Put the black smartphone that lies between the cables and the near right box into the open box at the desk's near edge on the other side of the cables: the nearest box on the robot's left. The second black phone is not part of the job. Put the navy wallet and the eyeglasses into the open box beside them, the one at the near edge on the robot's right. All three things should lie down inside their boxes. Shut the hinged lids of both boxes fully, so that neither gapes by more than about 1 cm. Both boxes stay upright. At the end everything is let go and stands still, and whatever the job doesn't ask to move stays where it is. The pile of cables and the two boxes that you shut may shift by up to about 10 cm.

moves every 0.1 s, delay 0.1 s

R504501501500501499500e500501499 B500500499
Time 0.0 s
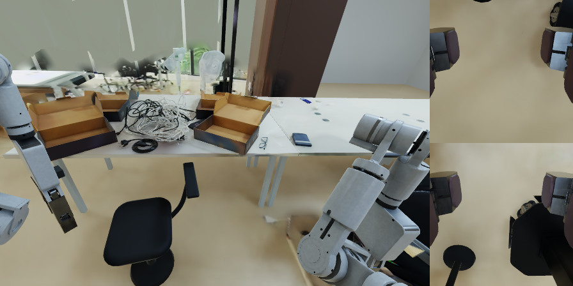C533 R605665323498600495500495400101e564619306 L382638343501600490577493436102e357595315 E500532

R516503505502505495500e501504498 L499501498
R532504509503508490500e502509495 L499501498
R546503512505511486500e504512493
R559500515507515483500e505515491
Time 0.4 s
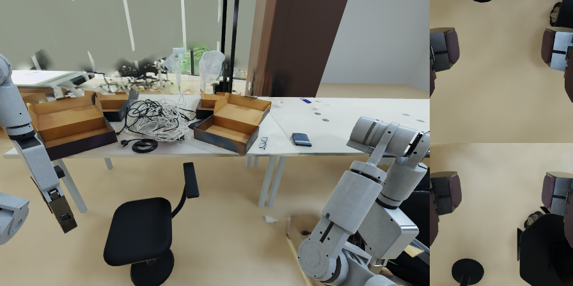C533 R615666327509600499491500400101e564622304 L382638343501600490577493436102e357595315 E500532

R570494517509516480500e506518488
R577484519512517477500e507521485
R580473521515517475500e507523482
R579461523518515474500e508524480
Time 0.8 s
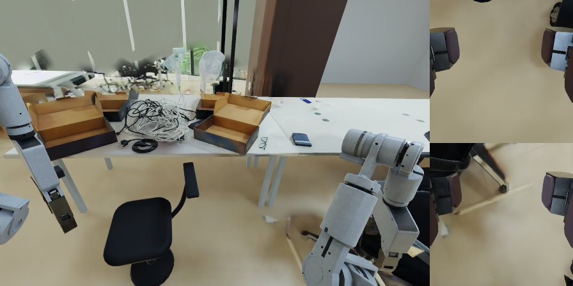C533 R646661336541591509470523407101e567629299 L382638343501600490577493436102e357595315 E500532

R573449525520513474500e509524478
R564437528523511474500e509524477
R551428531525507475500e509523475
R535423532525503476500e509522474
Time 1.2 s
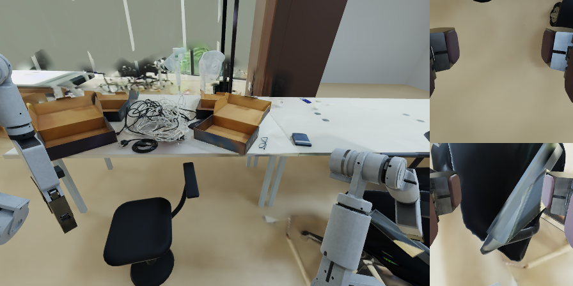C533 R677636350575561525471564429101e571639290 L382638343501600490577493436102e357595315 E500532

R519419534525500478500e509520474
R503420535524496481500e509517476
R490424534523493483500e509516476
R479432531522491486500e508515475
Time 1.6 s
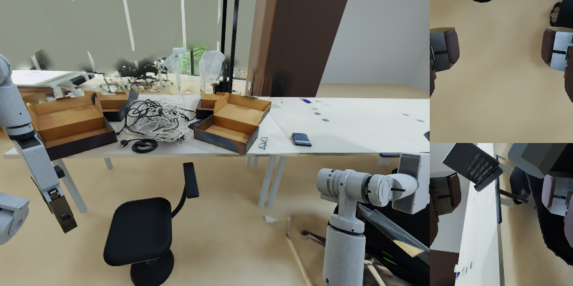C533 R683601366587522544497592461101e575648279 L382638343501600490577493436102e357595315 E500532

R472442527519490488500e507513477
R469452523515490491500e507510481
R470464518511491493500e505507486
R477474513509493495500e504506488
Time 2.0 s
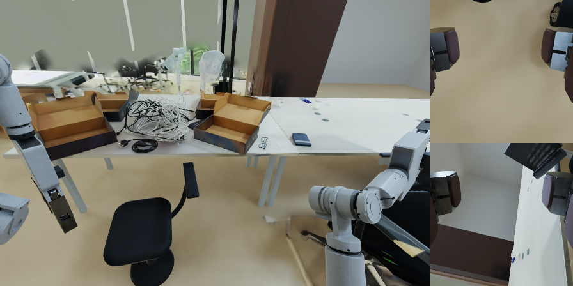C533 R670577378581494558516598488101e578653270 L382638343501600490577493436102e357595315 E500532

R487487507505496498500e502503493
R495495501e500501498
R499498499
hold
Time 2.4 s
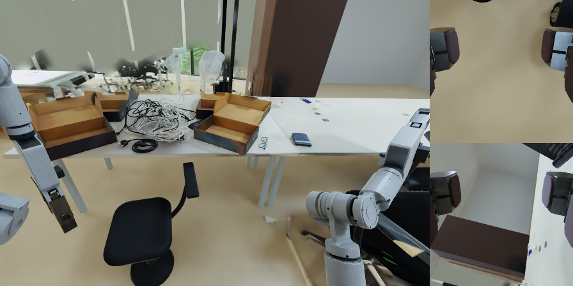C533 R665571381577487562520598495101e579654268 L382638343501600490577493436102e357595315 E500532

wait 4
R501500501e502501499
R502499503500500498500e506502498
R504497505500499496500e512504495
R506497509499498495500e518505494
R507496512499498493500e524506494
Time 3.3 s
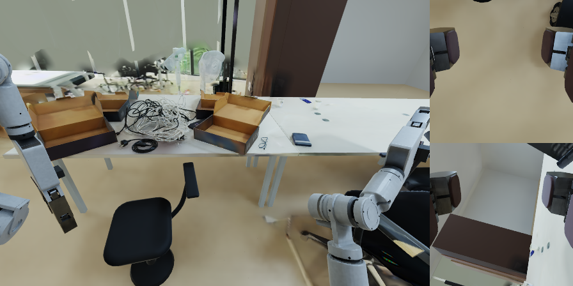C533 R666570382576484563523597496101e583655267 L382638343501600490577493436102e357595315 E500532

R508496515499498491500e530506491
R510497518498497490500e535506489
R511498520498496489500e540505486
R511500521497495488500e545504483
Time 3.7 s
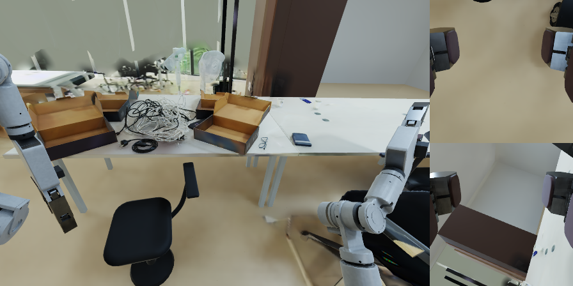C533 R669568389570475566537593496101e596657263 L382638343501600490577493436102e357595315 E500532

R511503523496494488500e549501480
R511504523495493487500e553498478
R512508524494492486500e557493474
R513512524493491487500e560488472
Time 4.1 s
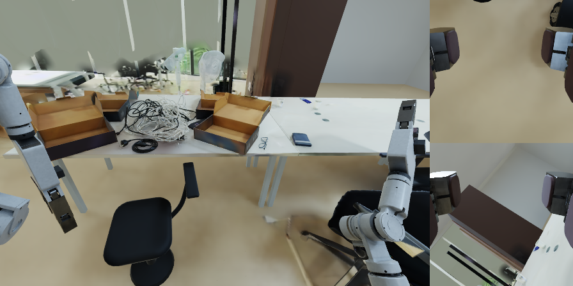C533 R673570400557467575554584497101e617657254 L382638343501600490577493436102e357595315 E500532

R513515523492491487500e561482471
R513518521491490487500e562476469
R514521518489489487500e561468468
R515523515488489488500e561461468
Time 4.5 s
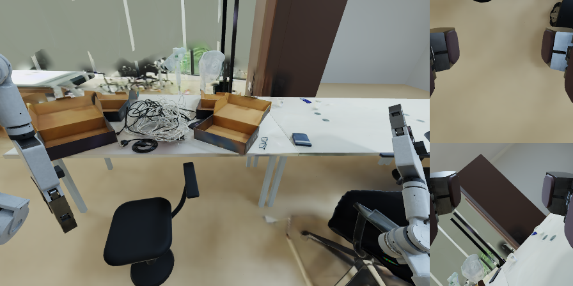C533 R677577410537468587569572497101e643648242 L382638343501600490577493436102e357595315 E500532

R516524511487489489500e559453470
R516524508485488490500e556445471
R516523504484489490500e552438474
R513521500483489491500e547431478
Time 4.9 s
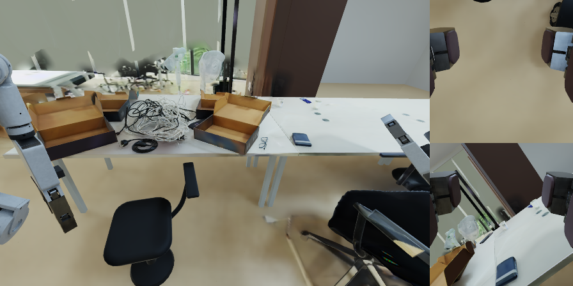C533 R682588415516483597579561498101e668628230 L382638343501600490577493436102e357595315 E500532

R511519497482489492500e541425482
R511514494482490491500e534421489
R504511492481490494500e527417494
R500508490480491494500e520414500
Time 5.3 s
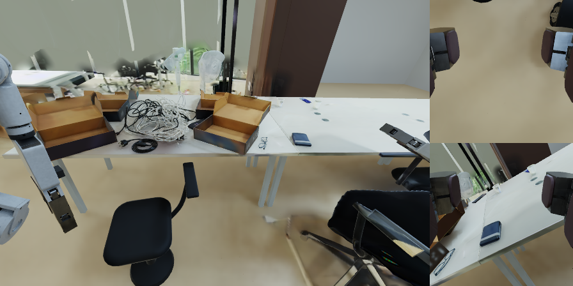C533 R685596414498509600586552497101e684596223 L382638343501600490577493436102e357595315 E500532

R495504488480491494500e512413506
R492497487481492494500e503415512
R482500488480492494500e496416519
R474499486479493494500e488418524
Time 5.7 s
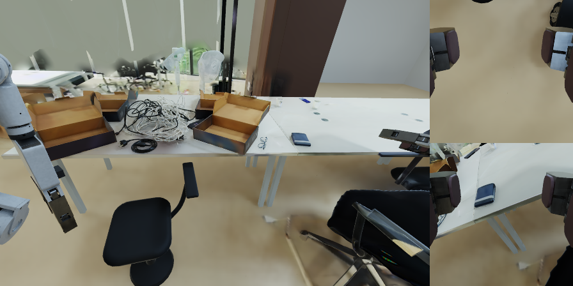C533 R681599408487539591590543495101e688560227 L382638343501600490577493436102e357595315 E500532

R469496486480494495500e481423529
R463496485480493495500e475428533
R458498484480494495500e469434537
R453498484481495494500e464441539
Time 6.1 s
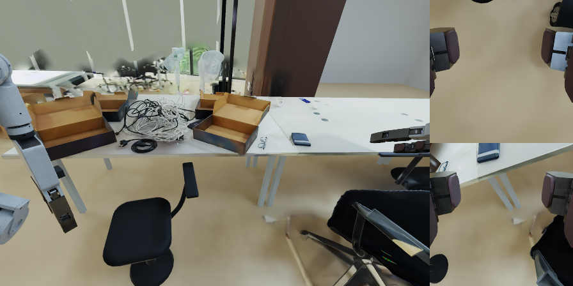C533 R666598401482566573593535492101e680528239 L382638343501600490577493436102e357595315 E500532

R449500482481495494500e460448540
R447501480481495494500e456454541
R447503479482495494500e454462541
R446505478483495494500e453468539
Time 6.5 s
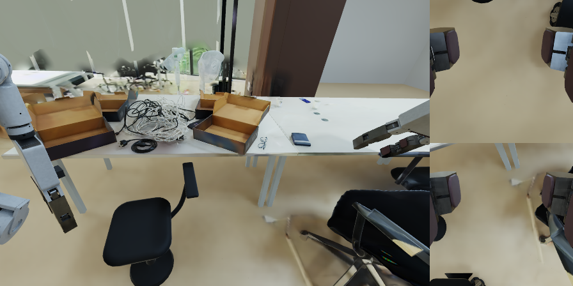C533 R644599391483585549596525490101e662507255 L382638343501600490577493436102e357595315 E500532

R447507476484496494500e453475537
R449507475484496494500e454480534
R452507474485496494500e456485532
R456508474487497494500e458489527
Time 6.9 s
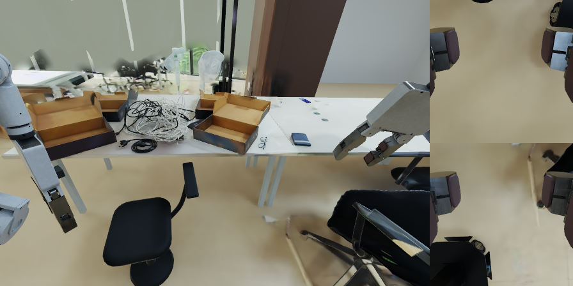C533 R622602380489596526599514490101e643496270 L382638343501600490577493436102e357595315 E500532

R460508475489497494500e462492523
R464507477490497495500e465495520
R469506479491497496500e469498518
R476505482492498496500e474499515
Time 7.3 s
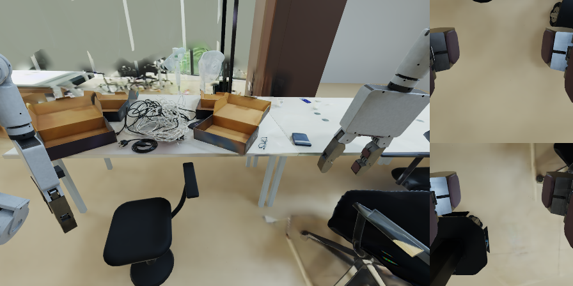C533 R605605368496600509600505493101e627493279 L382638343501600490577493436102e357595315 E500532

R481504486494498497500e479500512
R486503491496499498500e486500507
R492501495e492500504
R497500499e497499501
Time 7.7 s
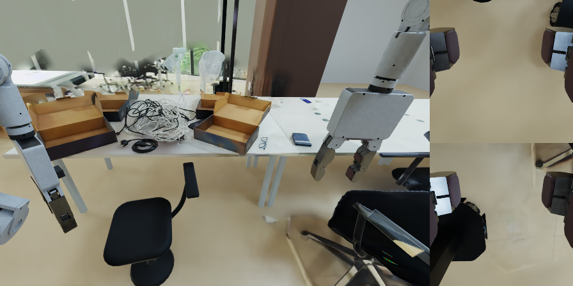C533 R598607363500600501600500494101e619493284 L382638343501600490577493436102e357596315 E500532

hold
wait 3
L501503499500499498500e497503498
L504511495498497493500e487509490
L506520489496495488500e474517480
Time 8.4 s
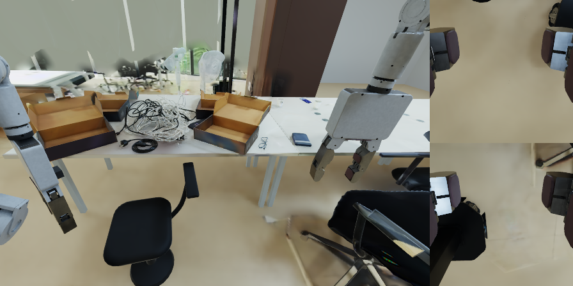C533 R598607362500600500600500494101e619493284 L382639342504599490577491437102e355597313 E500532

L506523486496491483500e462523468
L505520486497487479500e453525457
L502511490499484476500e448522445
L497498496501482476500e445514436
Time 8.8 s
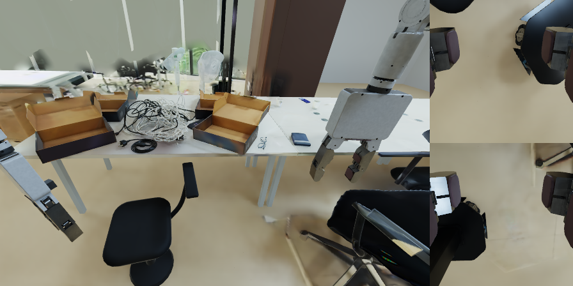C533 R598607362500600500600500494101e619493284 L386647337534593489579465450102e339605298 E500532

L488482505505480478500e446503430
L480464513509479481500e449491427
L476447519511480485500e454476429
L478433523514484489500e461463436
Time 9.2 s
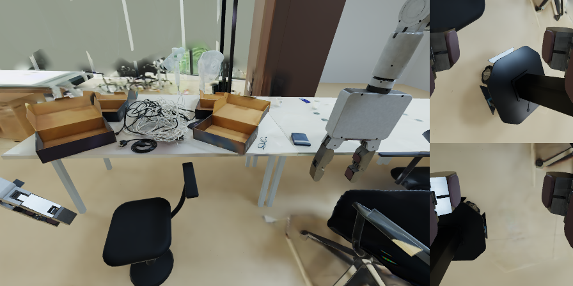C533 R598607362500600500600500494101e619493284 L383634342563576513575443467102e318605269 E500532

L485423524516487492500e469454445
L497417522516491494500e477448456
L512418519515496497500e484445469
L526423516513499498500e491446481
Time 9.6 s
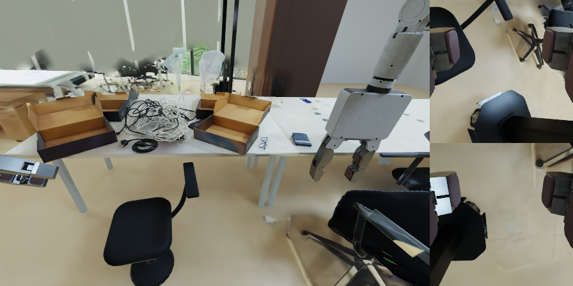C533 R598607362500600500600500494101e619493284 L380599352568560541573442465102e306586247 E500532

L535435510511501498500e496454489
L537449505508503498500e499462495
L532466502505504499500e500472500
L520482501503502500500e501484502
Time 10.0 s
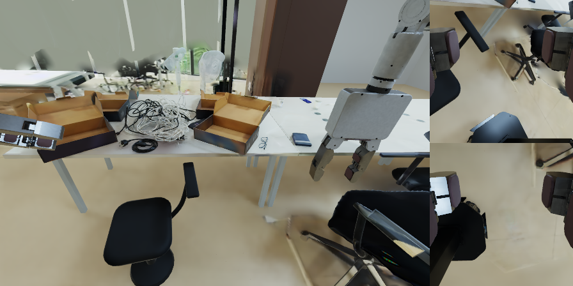C533 R598607362500600500600500494101e619493284 L395572356571551548570445454102e304568242 E500532

L507494500e500496500
hold
hold
hold
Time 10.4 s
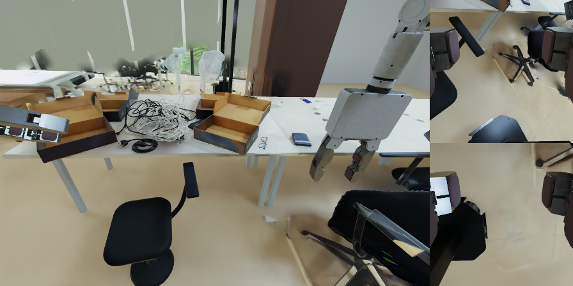C533 R598607362500600500600500494101e619493284 L399568356572550549569446452102e304564242 E500532

hold
L498502502499500501500e500496501
L491506507498498505500e501485503
L482512513498497511500e504472507
L478516517497497516500e508460513
L479517521495497519500e513452521
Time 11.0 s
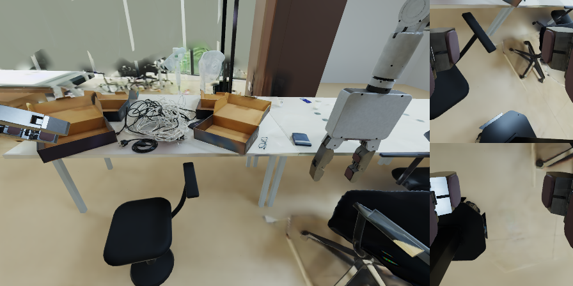C533 R598607362500600500600500494101e619493284 L393572360564559549577453456102e305556245 E500532

L484518523494499521500e520447531
L493519525494501522500e527448540
L505519526494503522500e535453549
L520521524494506521500e542461556
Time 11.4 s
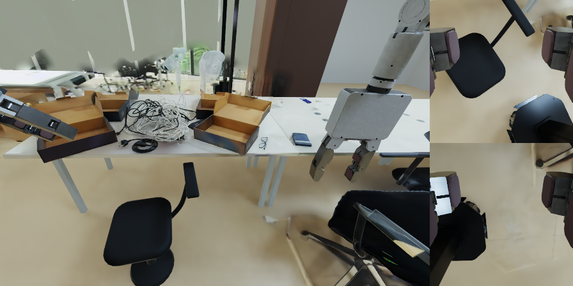C533 R598607362500600500600500494101e619493284 L387579371542580544588476460102e315535259 E500532

L533525522494508519500e548471560
L543528518494509517500e551482560
L549531512493510514500e552493557
L551532506493510510500e549501550
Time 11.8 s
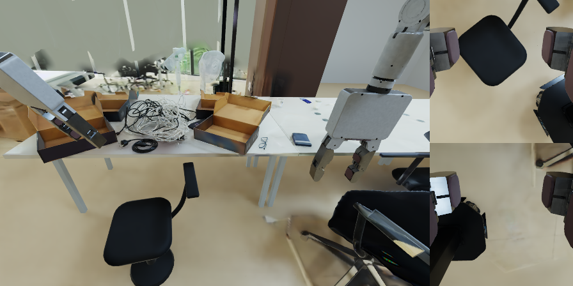C533 R598607362500600500600500494101e619493284 L401589380522592532587496451102e334524283 E500532

L547529503495508507500e541506539
L536523499496507505500e531507528
L522515498497504503500e519505516
L508506499e507502506
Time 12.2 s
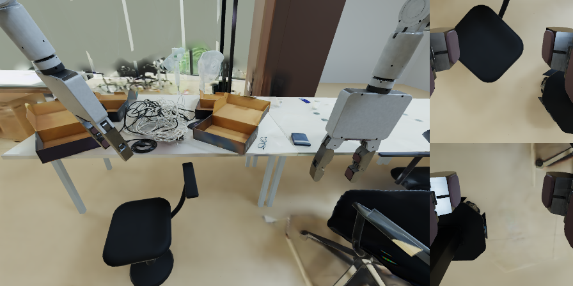C533 R598607362500600500600500494101e619493284 L418600381516596523581501442102e350525299 E500532

hold
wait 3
B505499499
B510499499
B515498498
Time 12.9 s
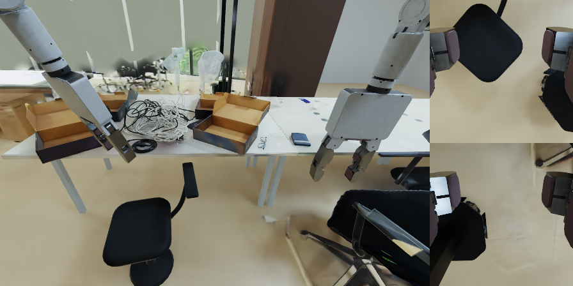C533 R598607363500600500600500494101e619493284 L419601381516596523581501441102e351525301 E500532

B518497498
B519496498
B520496498
B520496498
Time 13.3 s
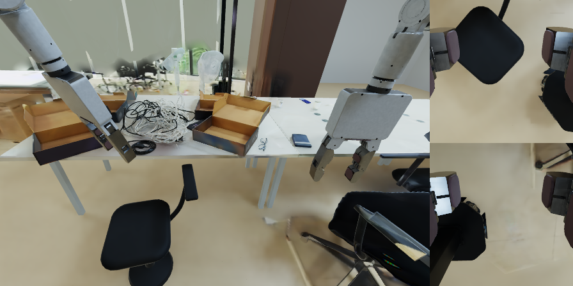C532 R601599365500600500600500495101e623485287 L423593382515596523581501442102e355518301 E500532

B520496498
B519496498
B519496498
B519496498
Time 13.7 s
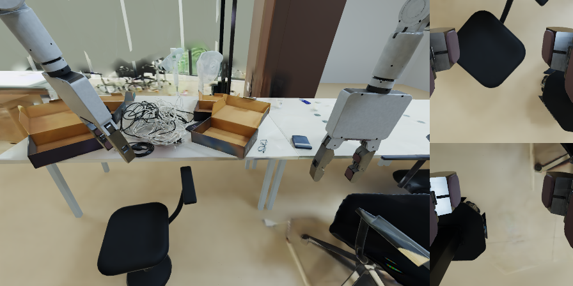C534 R602606363500600500600500494101e622492284 L423600382516596523581501441102e355524302 E500532

B519497497
B520497497
B520497497
B520496497
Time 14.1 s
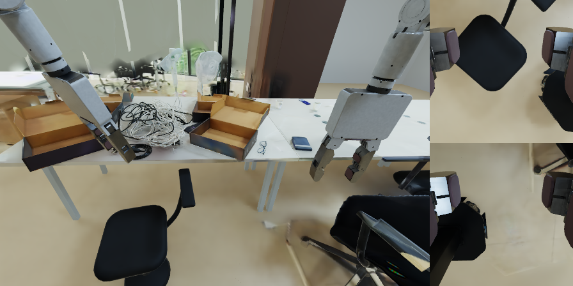C533 R600605364500600500600500496101e622490286 L421598380515596523582501442102e355523298 E500532

B519496498
B519496498
B519496498
B519496498
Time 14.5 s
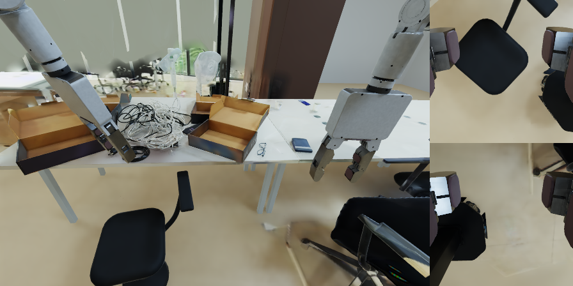C533 R599603365500600500600500496101e621489287 L420597380515596523582501443102e354521299 E500532

B519496498
B519496497
B520496497
B520496497
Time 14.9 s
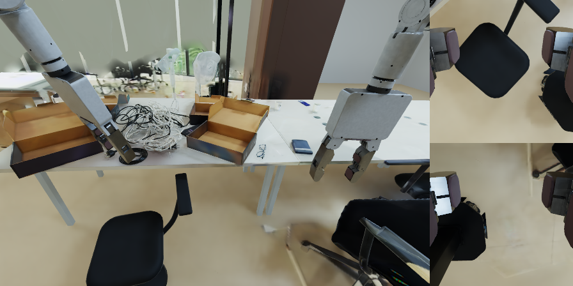C533 R600601364500600500600500494101e621487286 L421595382516596523581501441102e354520302 E500532

B520496497
B520496498
B519496498
B519497498
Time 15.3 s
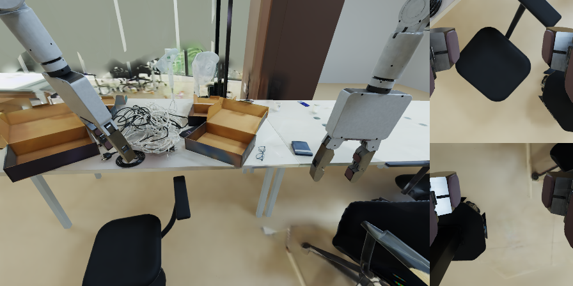C533 R602607364500600500600500496101e625493286 L424600380515596523582501442102e357525298 E500532

B519497498
B519497497
B519496497
B519496497
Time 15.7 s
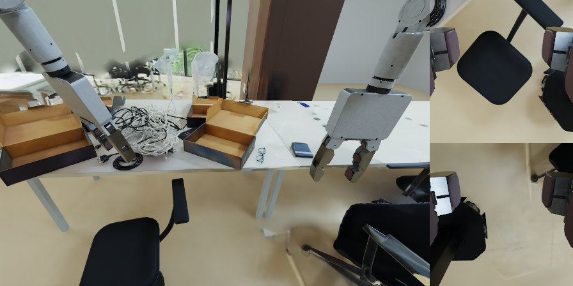C533 R599604365500600500600500496101e621490287 L420598380515596523582501442102e354522299 E500532

B520496498
B520496498
B520496498
B520496497
